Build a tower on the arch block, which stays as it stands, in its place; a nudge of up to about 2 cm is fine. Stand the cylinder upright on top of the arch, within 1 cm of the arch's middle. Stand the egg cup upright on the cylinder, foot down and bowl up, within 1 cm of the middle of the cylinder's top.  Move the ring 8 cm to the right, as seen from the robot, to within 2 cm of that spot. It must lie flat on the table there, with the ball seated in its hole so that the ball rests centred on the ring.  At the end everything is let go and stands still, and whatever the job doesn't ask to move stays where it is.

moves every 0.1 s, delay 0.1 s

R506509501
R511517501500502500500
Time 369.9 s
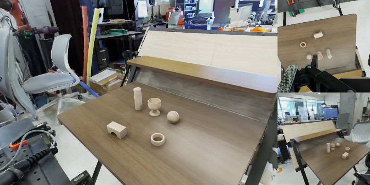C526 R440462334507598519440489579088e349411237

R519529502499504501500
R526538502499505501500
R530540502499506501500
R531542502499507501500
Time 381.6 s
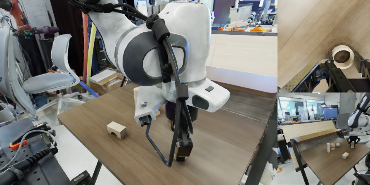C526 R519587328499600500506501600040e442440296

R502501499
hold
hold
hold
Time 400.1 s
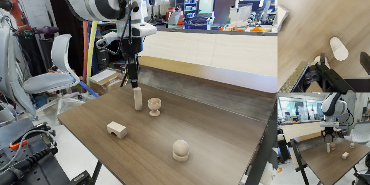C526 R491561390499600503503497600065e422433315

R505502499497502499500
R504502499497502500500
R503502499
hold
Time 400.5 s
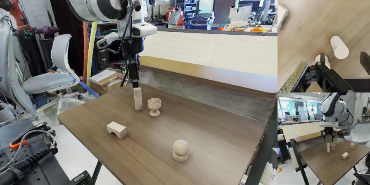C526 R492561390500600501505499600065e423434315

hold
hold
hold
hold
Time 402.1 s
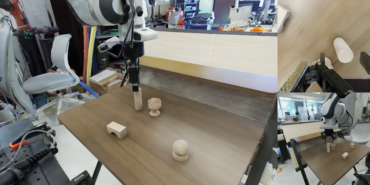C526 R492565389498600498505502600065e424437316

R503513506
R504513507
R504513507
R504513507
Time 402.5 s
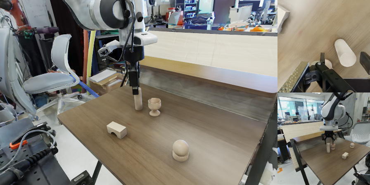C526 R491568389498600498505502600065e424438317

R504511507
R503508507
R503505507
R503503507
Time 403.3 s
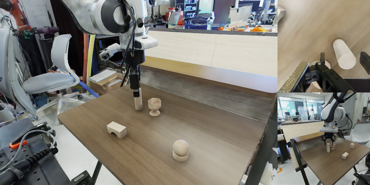C526 R492571390499600499505501600065e425440318

R501501502
hold
hold
hold
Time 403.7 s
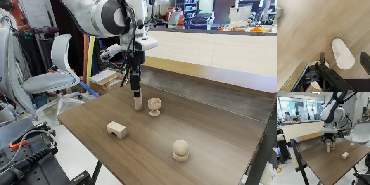C526 R493572391500600500505500600065e425440318

hold
R499500499500500500460
R499500499500500500460
R499500499500500500460
R499500499500500500460
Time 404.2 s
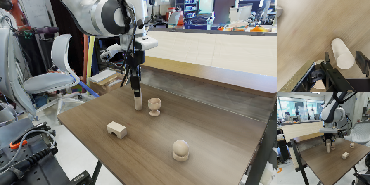C526 R493571391500600500505500600047e425440318

R499500499500500500460
R499500499500500500469
R499492499500500500471
R499483499500500500471
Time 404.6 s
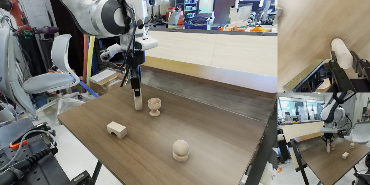C526 R493571391500600500505500600030e425440318

R494476489500500500471
R489470479
R482470465
R476472453
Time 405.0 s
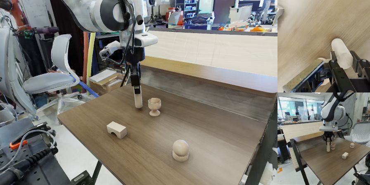C526 R492568390500600500505500600030e424438317

R475475449
R473478445
R471479444
R471480445
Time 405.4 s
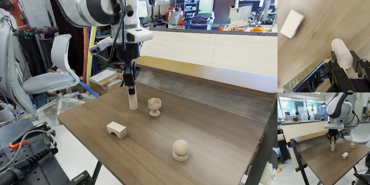C526 R487563379500600500506500600030e421429311

R472482448
R475484453
R479485459
R482487466
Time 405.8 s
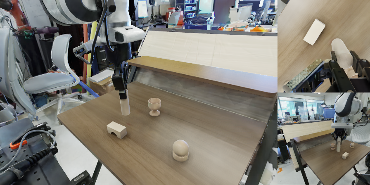C526 R481561367499600499506501600030e417421305

R485488471
R489489478
R491491481
R493493483
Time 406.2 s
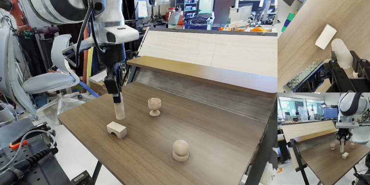C526 R478560361499600499506501600030e414417301

R493495484
R494496484
R494496484
R495494485
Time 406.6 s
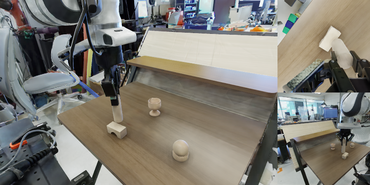C526 R476561359499600499506501600030e414417300

R496493488
R497491490
R497491492
R498491493
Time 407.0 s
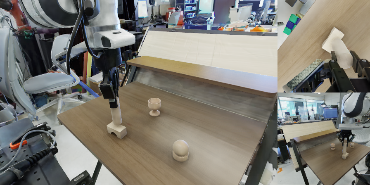C526 R476562357499600499506501600030e413416300

R498491493
R498492494
R498494496
R498496498
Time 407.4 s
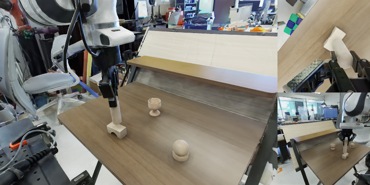C526 R475560355500600500505500600030e412415298

hold
hold
R500502501
R501502502
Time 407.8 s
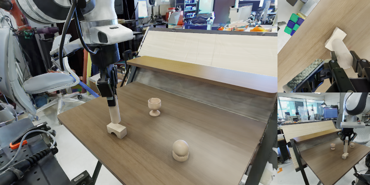C526 R475559355500600500505500600030e412414297

R501502502
R501502502
R501502502
R501502502
R501502501
R502502501
R502502501
R501505500
R500508500
R500509500
R500510500
R500511500
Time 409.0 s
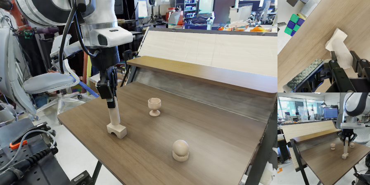C526 R475561354500600500505500600030e412415298

R500510500
R500507500
R500504501
R500502501
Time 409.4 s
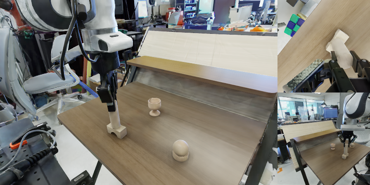C526 R474564354500600499505501600030e413416299

hold
hold
R500502501501500500535
R500503501500500500535
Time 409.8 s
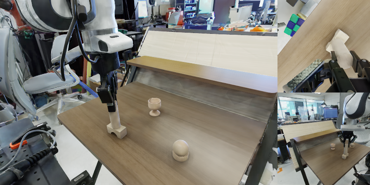C526 R474564354500600500505500600030e413416299

R500503500500500500535
R500502500500500500525
R500492501500500500517
R500482501500500500508
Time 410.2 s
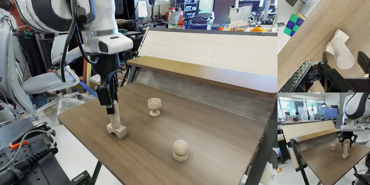C526 R474564354500600500505500600062e413416300

R512480505
R523478509
R534486512499500501508
R541494514499500502508
